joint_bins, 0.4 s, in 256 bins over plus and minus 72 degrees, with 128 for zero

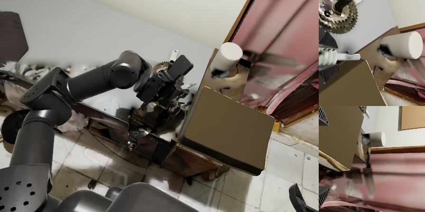R joints 8 -13 -56 -138 -3 56 78, 368 -438 212, 88 39 -28, 40 -92 -1, 94. L joints -64 38 -50 -106 107 62 51, 540 46 164, 60 -37 -71, -53 -85 0, 28. Camera 133 39 826, 40 9 -91, 39 -92 9

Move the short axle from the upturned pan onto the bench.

128 128 128 128 128 128 128 255 139 156 145 117 131 129 119 0
